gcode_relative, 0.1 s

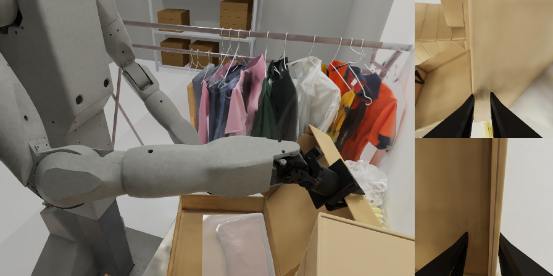R 853 -54 365, 75 36 -56, 54 16 83, 40. L 479 118 77, 61 -77 -20, -13 16 -98, 22. Base. Camera 677 -579 830, -26 78 -56, 95 32 0

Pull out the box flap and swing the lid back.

T1 G91 G1 X2.8 Y1.1 Z-1.0 A-0.1 B0.4 C0.2 S39.7
T2 G91 G1 X0.0 Y0.0 Z0.0 A0.0 B0.0 C0.0 S21.6
